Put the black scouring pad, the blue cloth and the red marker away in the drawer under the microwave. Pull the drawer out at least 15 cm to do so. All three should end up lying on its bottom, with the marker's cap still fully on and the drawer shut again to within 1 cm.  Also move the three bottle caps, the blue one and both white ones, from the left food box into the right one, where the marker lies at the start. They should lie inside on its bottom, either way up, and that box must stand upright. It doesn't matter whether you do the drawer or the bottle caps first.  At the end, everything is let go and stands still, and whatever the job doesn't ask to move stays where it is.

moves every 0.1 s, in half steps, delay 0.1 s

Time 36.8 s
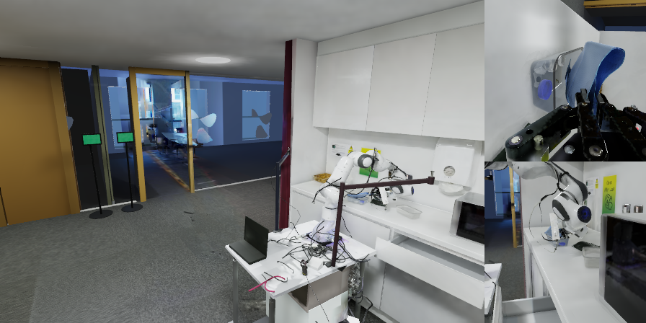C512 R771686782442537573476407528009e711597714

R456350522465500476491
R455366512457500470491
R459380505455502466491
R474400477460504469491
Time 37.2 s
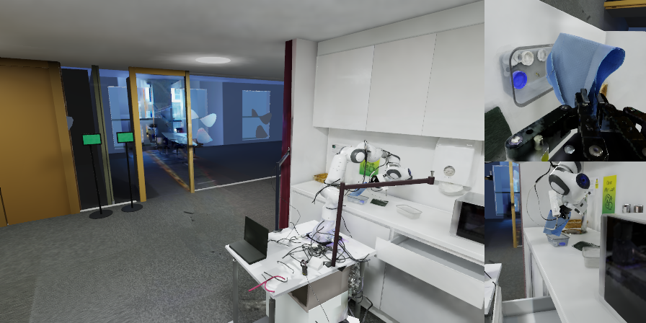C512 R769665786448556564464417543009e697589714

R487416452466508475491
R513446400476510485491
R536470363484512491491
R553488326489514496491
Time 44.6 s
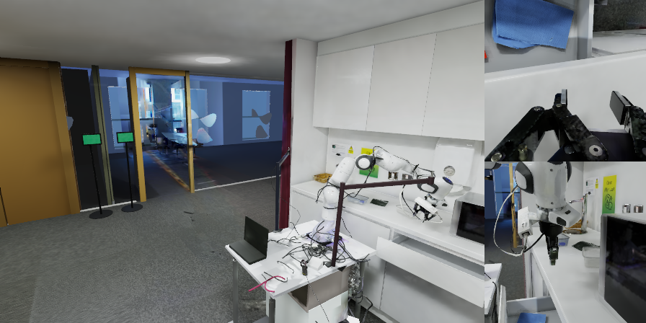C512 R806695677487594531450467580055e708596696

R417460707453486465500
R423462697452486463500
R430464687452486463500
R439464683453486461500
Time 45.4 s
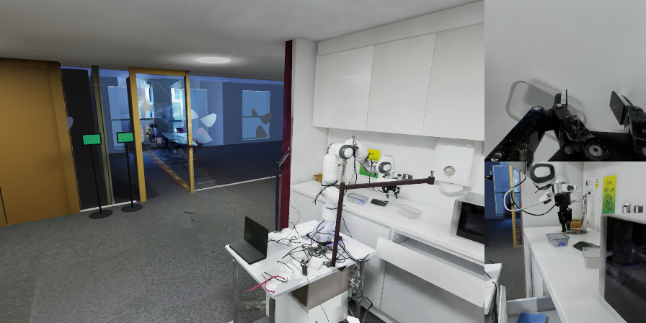C512 R796683742521596484439526575055e677583713

R482476672450484462500
R490480670451486464500
R502494667459490471500
R515508665467492477500
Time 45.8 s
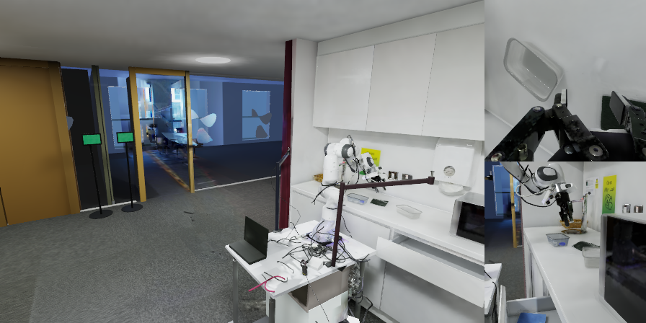C512 R790679771542584466442554561055e679585720

R522530660469494481500
R528546658468494483500
R528568638470496484500
R525584621474496486500
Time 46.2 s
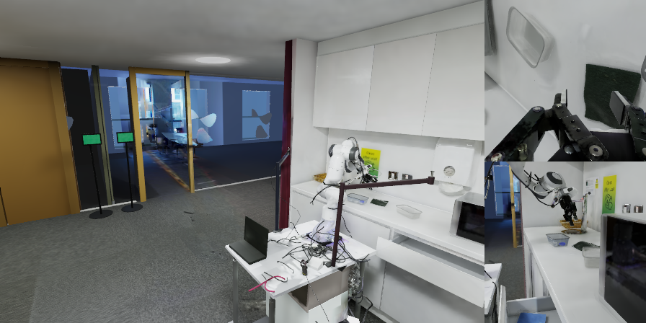C512 R790684795551574457446567552055e692591731

R524598581481498489500
R524602552487498495500
R524592522490498497500
R522582505490498497500
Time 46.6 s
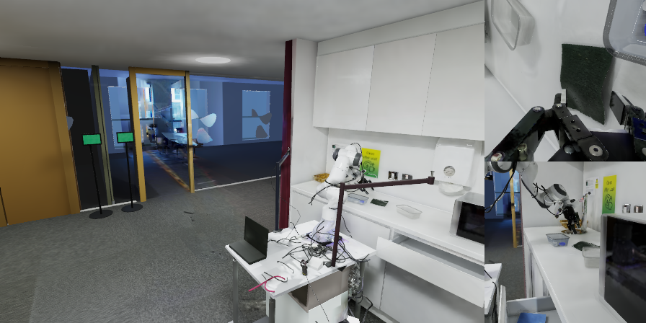C512 R791700806553571453448570548055e703601741

R518548501491498495500
R512522502493496496500
R511502504494494494500
R510490503494494494500
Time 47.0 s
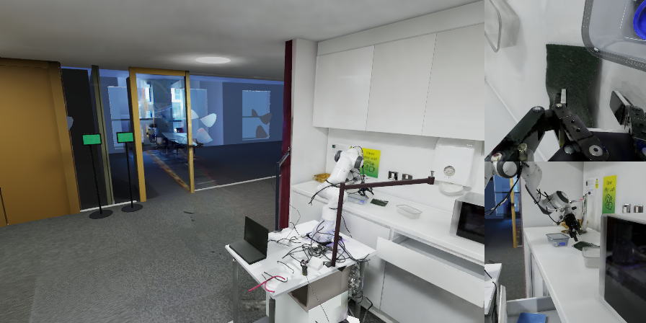C512 R792708806552571452449571549055e707606744

R509490500494494494500
R510492499493494496500
R506494497493494496500
R504496497494496499500
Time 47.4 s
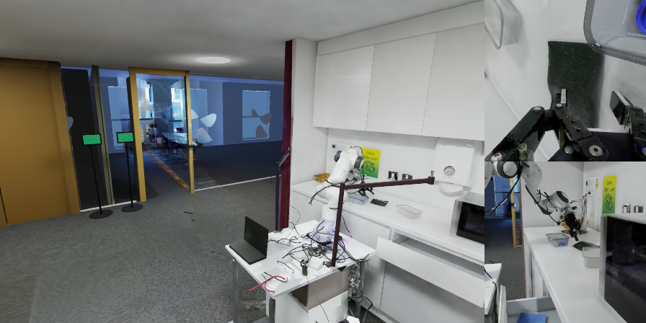C512 R793707806554569452450573547055e707606745

R502496496
R500498496
R500498496
R500498496
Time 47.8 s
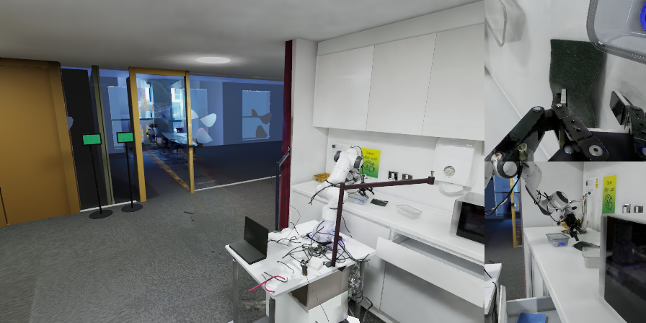C512 R793707806555568451449573545055e706606745

hold
hold
hold
hold
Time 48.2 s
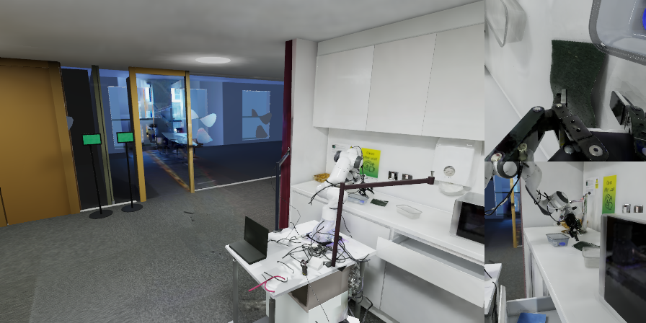C512 R793706806555568451449574545055e707606745

hold
R506508497
R514516492
R522524485
R527532483
R530534482
R531530485
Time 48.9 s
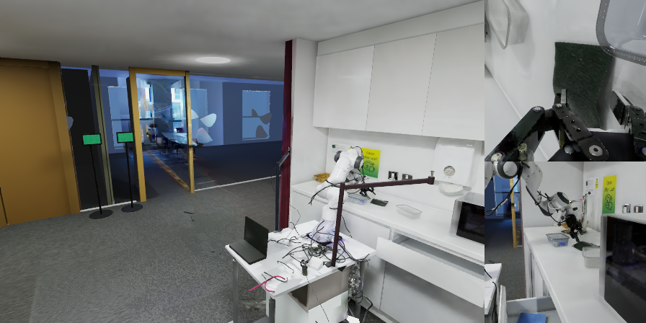C512 R796708803554567449450575544055e708607745

R533524486506496501500
R530518487506496501500
R528516486506496501500
R527516483
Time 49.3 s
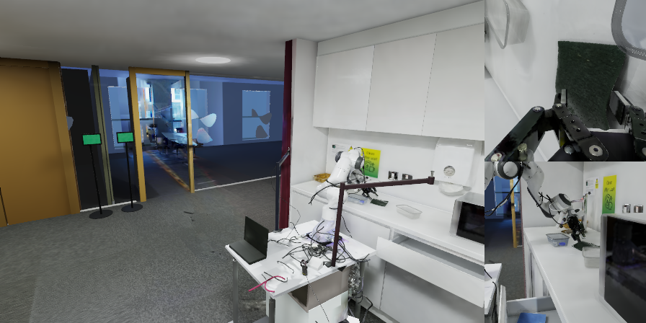C512 R800709800555567450450574544055e709607745

R517516489
R510516494
R506498497
R507482495
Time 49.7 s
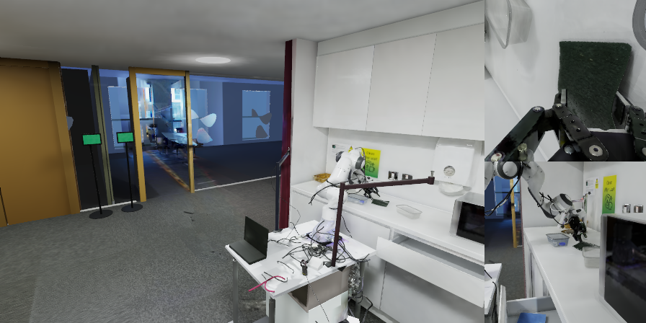C512 R803710799555567450450574545055e710607744

R510466490504498502460
R511450488504498502460
R511442488504498502460
R507440488504500502460
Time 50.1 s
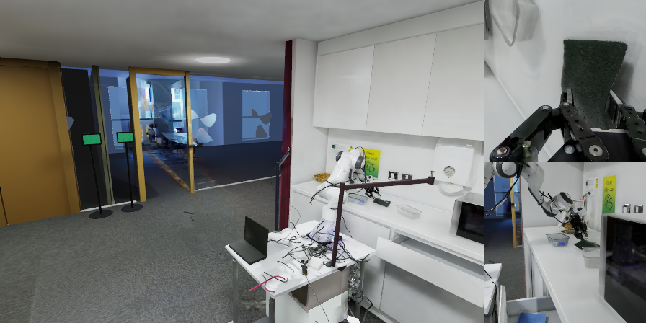C512 R806703797556567451450575544028e709605742

R499458493504502502467
R492478493504502505476
R489492496503502506485
R487500495503502506494
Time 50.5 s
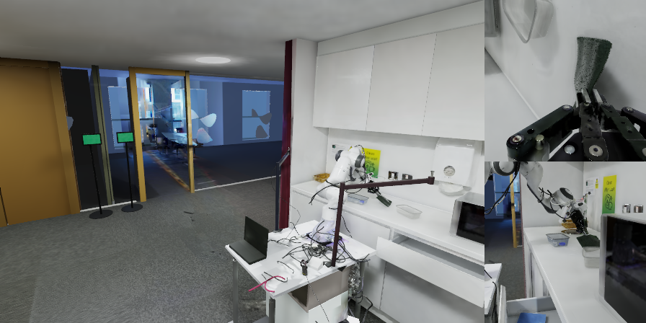C512 R807699797557566451450575543006e707604741

R487502495503504506494
R487502495504504505494
R489502496503502504494
R491502495
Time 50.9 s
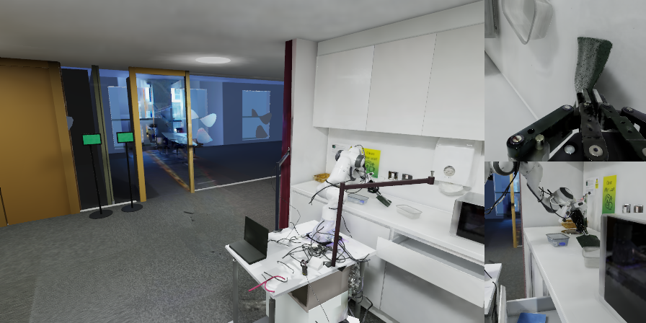C512 R806699797555568451449574545006e707603741

R493504496
R493504496
R493504496
R495504497
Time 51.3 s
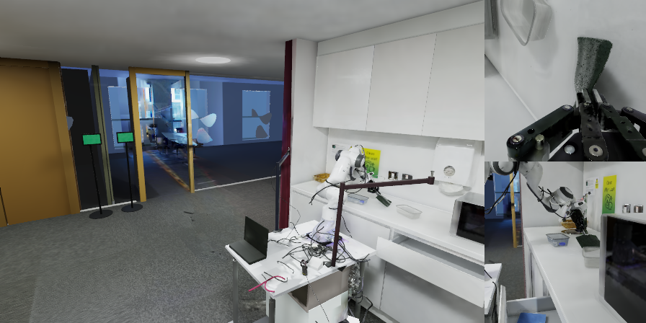C512 R806699797555568452449573545006e707603740

R496504498
R498504499
R500504500
hold
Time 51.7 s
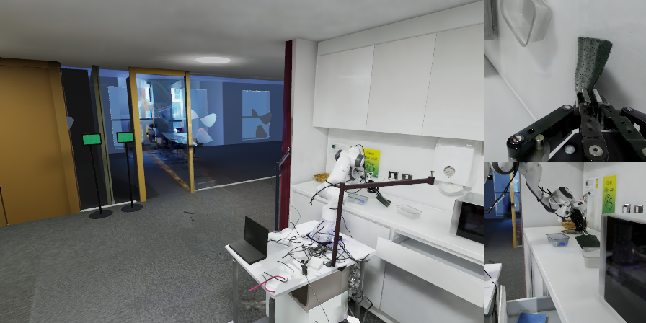C512 R805699796555568452449573545006e706602739

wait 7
R500474500
R501446498
R499406490512512500494
R494368481521522500494
R490346460533536498494
R488338443541544495494
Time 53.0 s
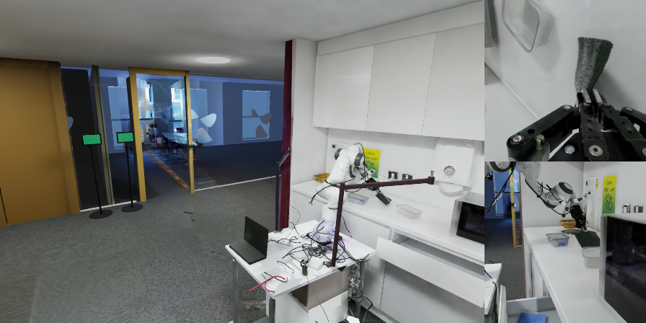C512 R805688794550573454453568557006e702598735

R482364413546550495494
R476396389549554494494
R471436361551556494494
R467462339551556494494
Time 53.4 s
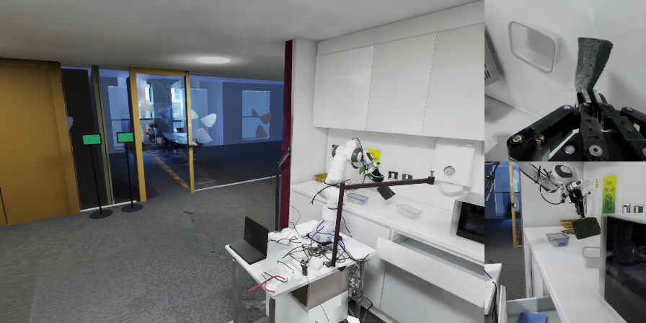C512 R803672780539584462472549582006e692590725

R465478317552558492494
R460484305552558492494
R455486302552558492494
R452488303552556492494
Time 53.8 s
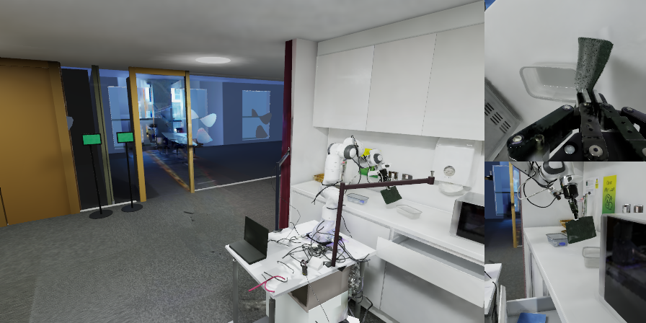C512 R801673751530592476502524597006e678584715

R454488309552554492494
R458490313552552492494
R467492318552550492494
R474494322552550492494
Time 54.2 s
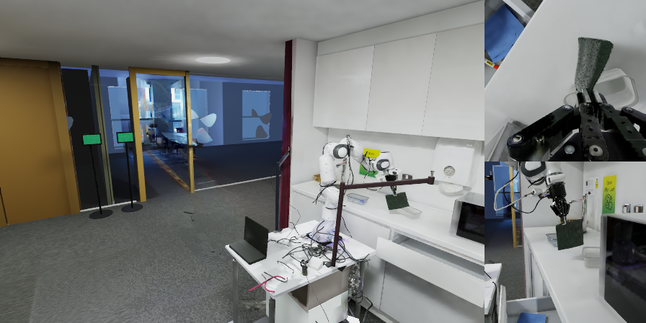C512 R796674720528596494534496594006e665582708

R486498324549544494494
R494502326544540494494
R508506327535530494494
R519510326525520495494
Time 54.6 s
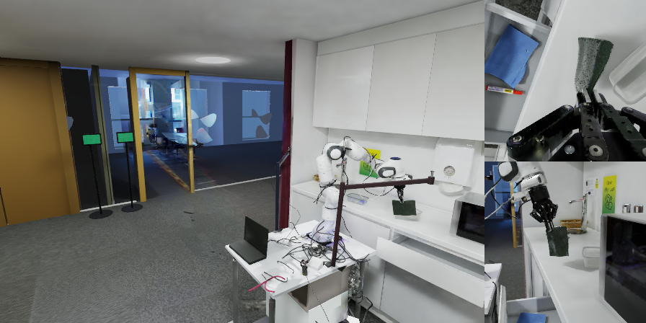C512 R793677690531595510556473578006e662582702

R534518325520516497494
R547524321517512498494
R564526316516512500494
R570530313516510500494
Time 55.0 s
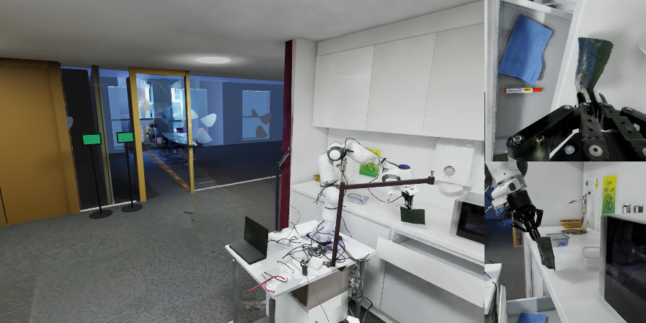C512 R792681662536592517565462566006e670583698

R575530311517508502494
R579532308515508501494
R585540310514508503494
R591548312514506503494
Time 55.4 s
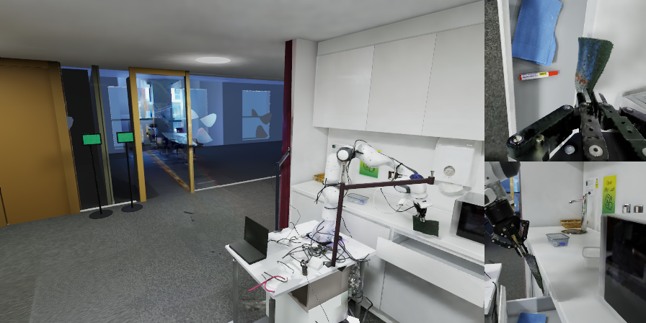C512 R797688629540589523573454551006e692589692

R599566335513500500494
R607582358512494495494
R616600388509488491494
R622612409508486489494
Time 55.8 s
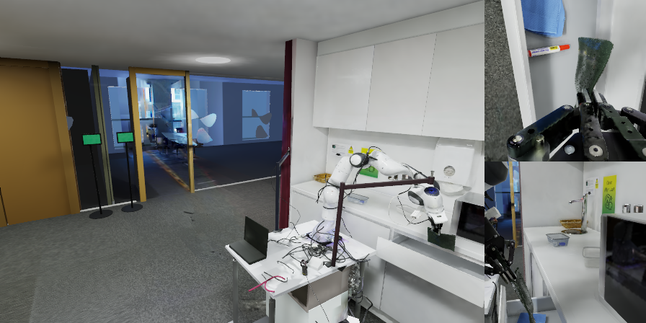C512 R804699609544586526574449544006e709600682

R626618436509484487494
R628618453510484485494
R627614480509484484494
R624608502509484484494
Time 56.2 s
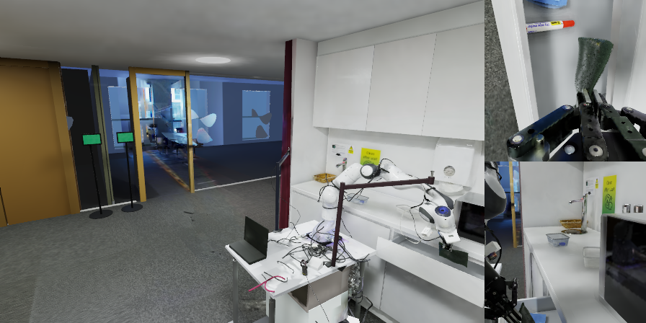C512 R816719599549582530571443541006e721617671

R618594521507484483494
R612582529506484485494
R600564529502486488494
R589548528499486490494
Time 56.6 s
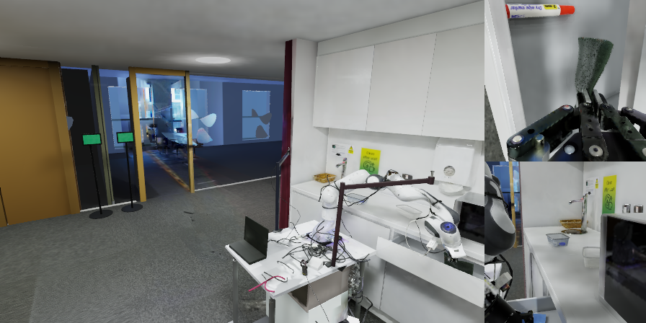C512 R826735601552578535568438539006e727631665

R582538529498486492494
R579532531498488492494
R566518525498488492494
R555506521497490494494
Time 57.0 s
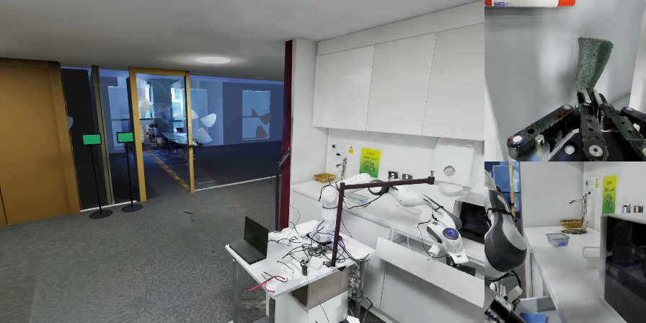C512 R832742604553577535567437540006e729638663

R546496516498490495494
R542490516498490495494
R541490517498490495494
R538490518498490495494
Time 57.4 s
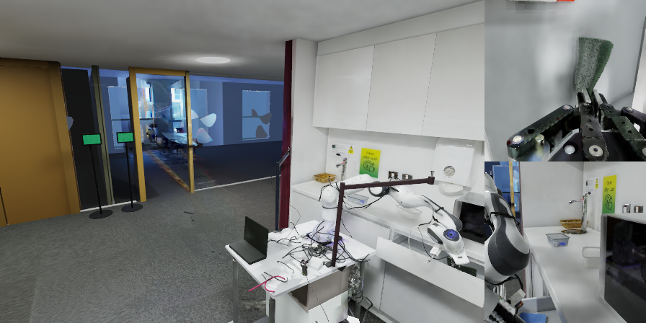C512 R833743603553577535566437540006e730641663

R534490516500490496494
R527490513499492497494
R519490508499494497494
R510490503
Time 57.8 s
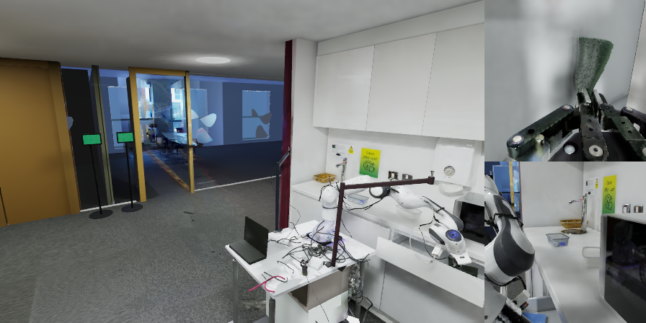C512 R838742605553576537563435542006e731643663

R502492501
R497494501
R496498500
R494500499
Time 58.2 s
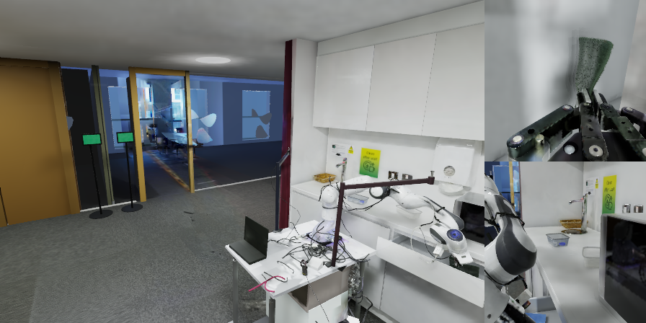C512 R839741606554576537563435543006e731644663

R494500499
R494500499
R493500501
R495500502
R496500503
R496500503
R496500503
R496500503499500502540
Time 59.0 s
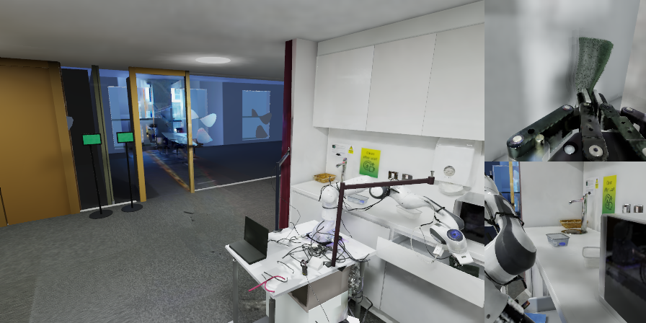C512 R838741605553576537563435543006e731644663

R496498503499500502540
R491506500499500502540
R489514496499500502533
R482524490492500511524
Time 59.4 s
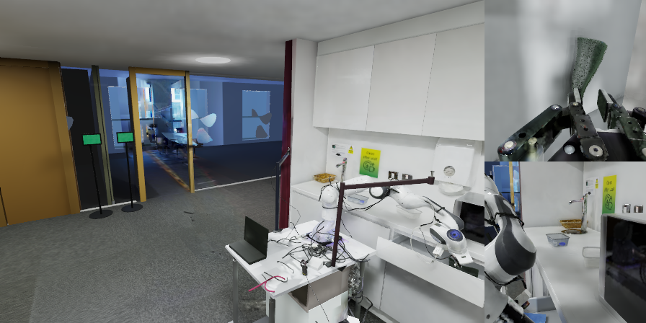C512 R838742605553576537563435543034e731644663

R476530485483500523515
R476534482475500534507
R479538480472502539500
R485530481470502538500
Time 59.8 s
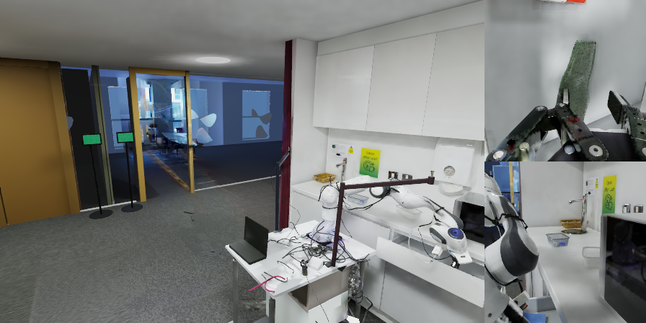C512 R832746604541586531570448549050e732643666

R488524480469504536500
R492488482473504529500
R495454488478504524500
R489428494481496519468
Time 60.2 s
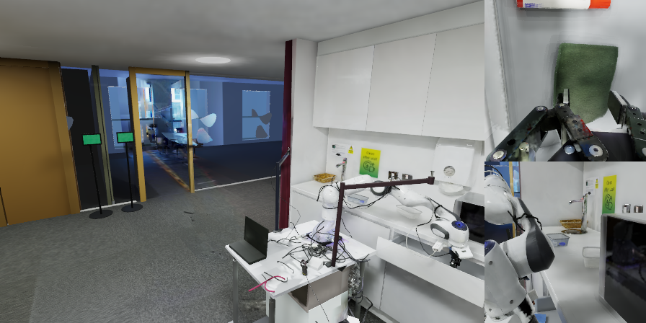C512 R829746603526595520578467554050e735642671

R483412502482488516468
R471414512484466512471
R460426519485446510480
R453438524486428508489
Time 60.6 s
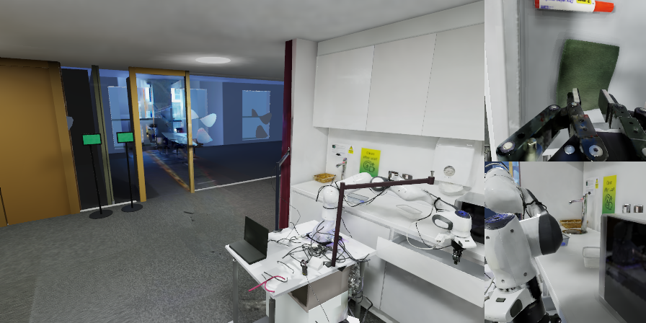C512 R827734602517598513571479567019e735636675

R447446526485420508500
R446450528485416508500
R446448532485414508500
R447446535485412508500
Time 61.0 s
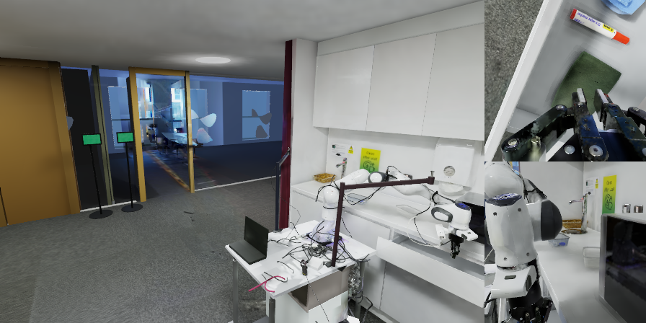C512 R820727604508599509539489591017e733628679

R447444535485412508500
R450446534485416506500
R453448532486418504500
R470462522490442501500
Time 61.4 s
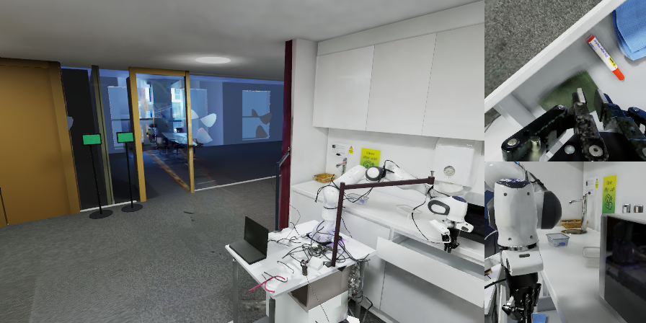C512 R812719607499600503498497600017e730620683

R482478516494466499500
R495488509495482497500
R501496503496490495500
R505498503496492495500
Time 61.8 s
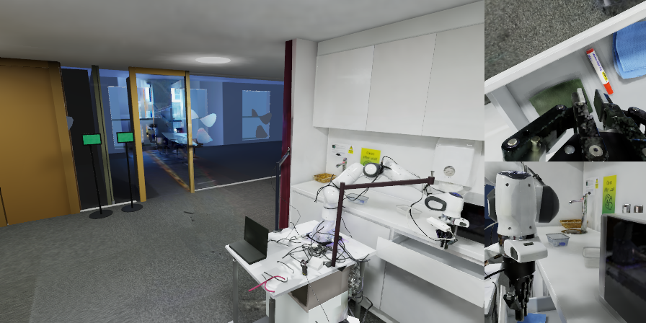C512 R809717609498600502486498599017e727615686

R508496502496494495500
R507494504497496496500
R507494504
R505496503
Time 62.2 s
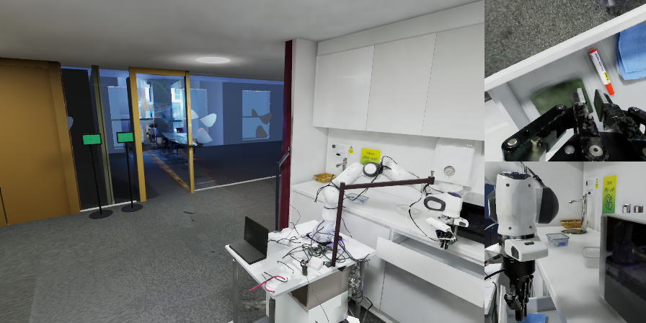C512 R810717609499600500483500599017e727614686

hold
hold
hold
hold
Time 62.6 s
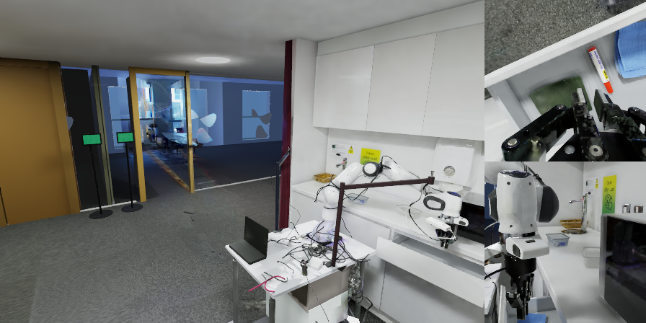C512 R810716610500600500483500599017e726614686

hold
hold
hold
hold
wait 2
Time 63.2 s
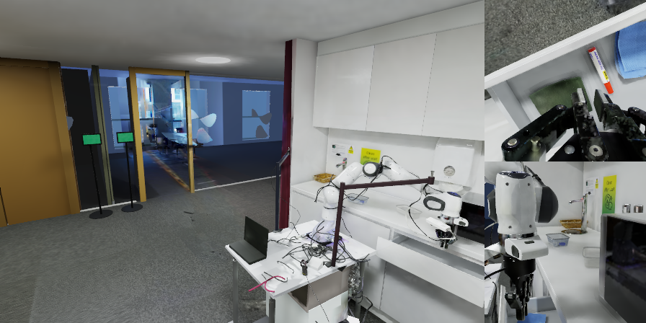C512 R810717610500600501483499599017e725613685

hold
R476504494505490487500
R449510488510480473500
R416518486518470458500
R389518490527464446500
R376514494528460440500
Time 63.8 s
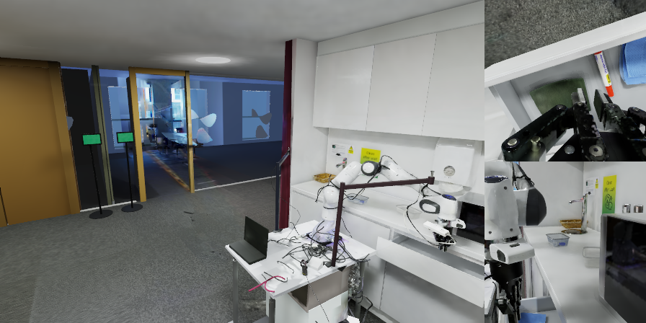C512 R800721604518598510467497594017e718608680

R372510497527460437500
R389516503524460438500
R407526508524460440500
R444558520518472458500
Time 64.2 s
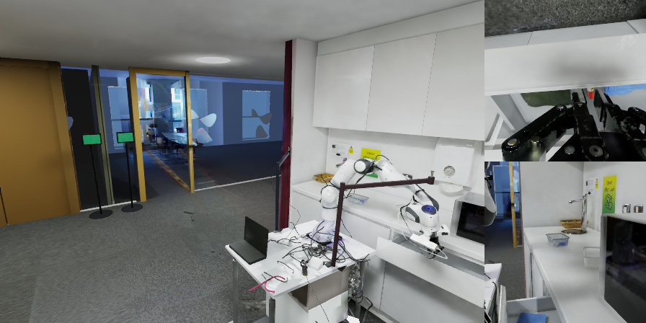C512 R784724602539588526449498586017e709604672

R476588523512486474500
R511600526507494488500
R532606529503498495500
R540584522
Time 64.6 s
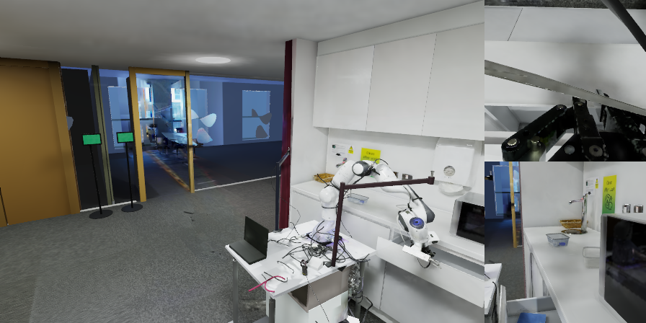C512 R781735606546582533442499582017e707606666

R541558513
R544534508
R546520507
R566516520
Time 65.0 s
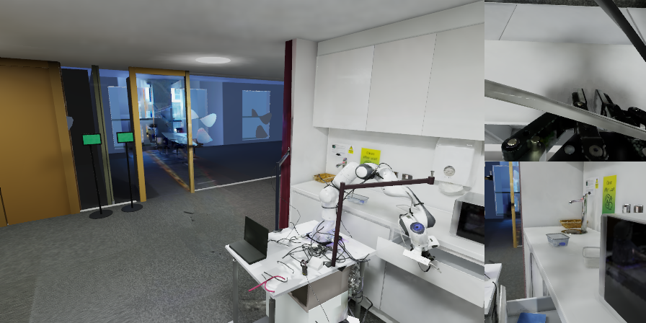C512 R786740610545582534441499581017e710609665

R585516537
R609518555501506498500
R634518573504506497500
R647518582504506497500
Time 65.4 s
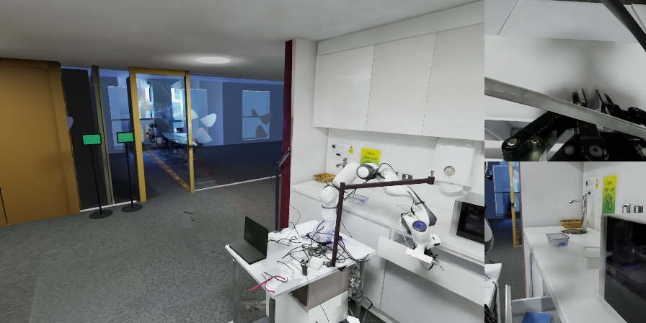C512 R794741616546583532441501581017e713610668

R651520587505506498500
R640520578505506498500
R627520569505506498500
R599520552504506500500
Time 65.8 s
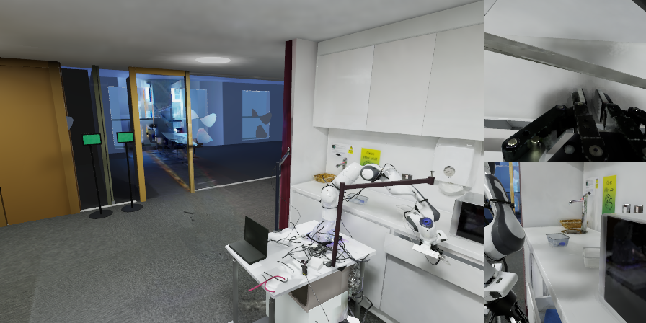C512 R813741629546583533441501580017e719613672

R577520535504508500500
R559522521504508500500
R551522514503508499500
R537522507503508499500
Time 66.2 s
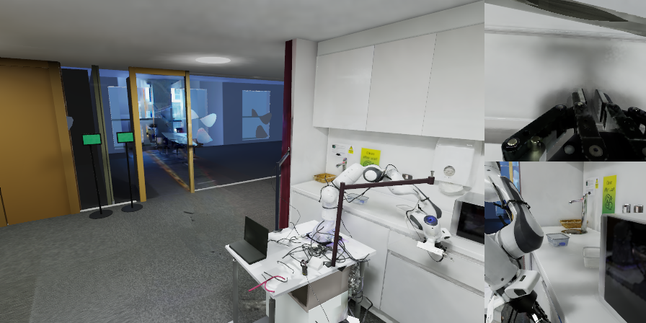C512 R822741635546582533440501580017e722615674

R531520501503508499500
R525520500503508499500
R522520498502508501500
R522518498502508501500
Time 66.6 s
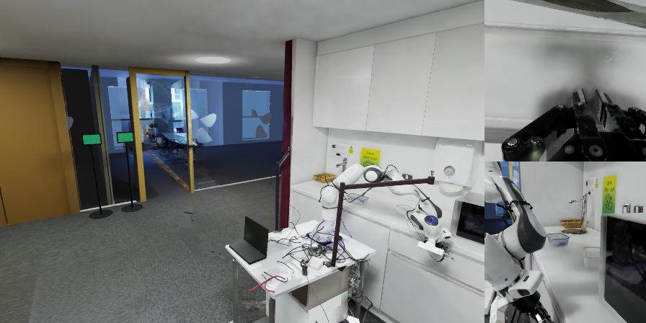C512 R822741635546582533441501580017e723616674

R522518498502508501500
R521518500503506499500
R516514500
R512508502
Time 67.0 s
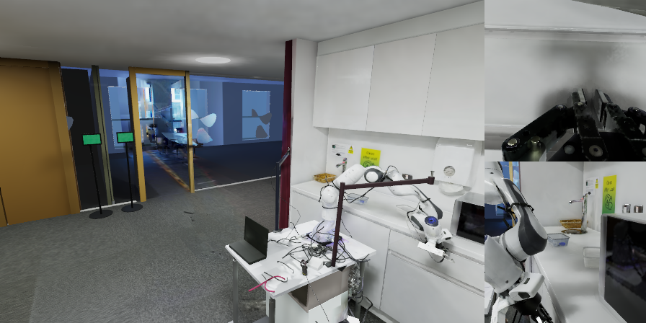C512 R823743634547582532443500582017e724617674

R500500500500500500500
R500500500
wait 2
R477490492
R454480484
R430454494499500502500
R406428506498498504500
